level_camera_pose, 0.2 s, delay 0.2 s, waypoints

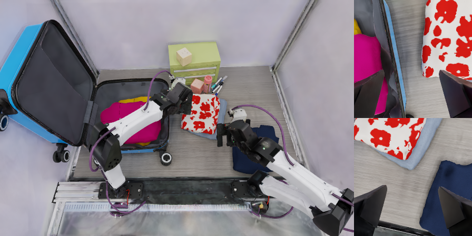R 195 795 364, -17 65 74, 98 5 18, 88. L -33 782 507, 7 73 68, 99 3 -13, 88. Camera 951, -3 87 50, 100 4 0
R549699341483565574598505518088 L492695377507573568599503487088

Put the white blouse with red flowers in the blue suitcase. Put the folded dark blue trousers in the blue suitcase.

R564703340499567574600501500088 L504698385511574567598502482088
